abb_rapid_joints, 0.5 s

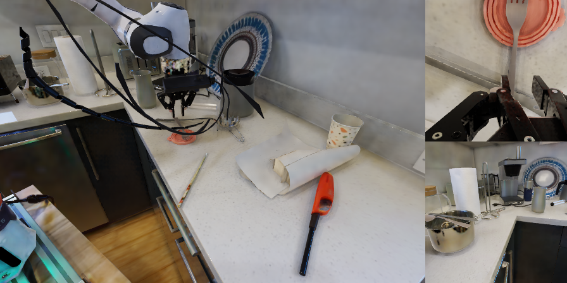R joints -8 8 -3 -122 15 133 -79, 571 -83 68, 9 16 -98, -85 53 1, 32. Camera 67 -597 405, 68 48 -55, 57 -82 0
MoveAbsJ [-8.3,7.7,-3.2,-121.9,14.8,132.7,-79.4], vmax, fine, tool0;
g_MoveTo 32.0;

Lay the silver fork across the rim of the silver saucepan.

MoveAbsJ [-7.8,12.9,-2.4,-122.4,15.9,139.1,-79.0], vmax, fine, tool0;
g_MoveTo 32.5;
